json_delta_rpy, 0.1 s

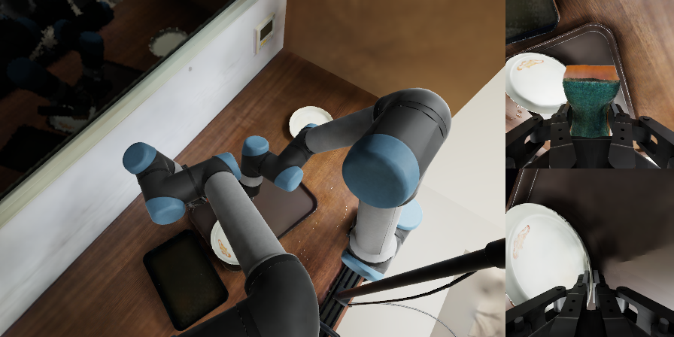R 398 -49 30, -13 39 -91, 30 -86 -41, 4. L 518 21 176, -24 -26 -94, 79 -62 -4, 39. Camera 178 221 1065, 26 -37 -89, -82 -57 0

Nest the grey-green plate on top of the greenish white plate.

{"right": {"position": {"x": 0.7, "y": -2.7, "z": 7.4}, "grip": 0.01}, "left": {"grip": 0.00}}
